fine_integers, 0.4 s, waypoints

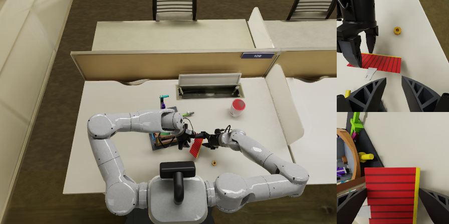R 345 -179 64, 27 67 -69, -34 -61 -72, 75. L 293 -96 176, -13 -41 -90, -96 28 1, 33. Camera -106 45 1272, 48 -3 -87, -4 -100 1
34470,-17942,6444,-22791,5459,-1468,7540,29280,-9569,17633,16572,-22092,3634,3340

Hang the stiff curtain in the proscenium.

30853,-16662,7192,-20238,3281,-1777,3534,29268,-9565,17632,16566,-22100,3631,3462
